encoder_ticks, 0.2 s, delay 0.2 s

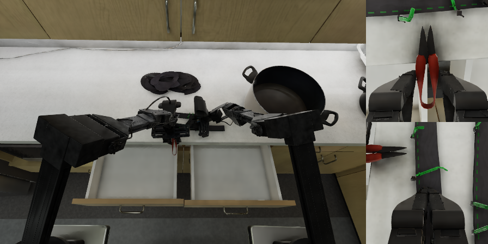R joints 14 63 -14 -113 -53 52, 468 -26 18, -1 75 -66, 100 1 0, 0. L joints -32 50 -2 -9 37 -23, 391 28 19, -1 -13 -99, 1 -99 13, 24. Camera 97 -4 766, 46 -1 -89, 1 -100 1
2209,2761,1885,766,1444,2637,0,1680,2612,2029,1941,2474,1782,24

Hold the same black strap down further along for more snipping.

2209,2766,1885,752,1445,2646,0,1699,2585,2065,1934,2459,1810,24
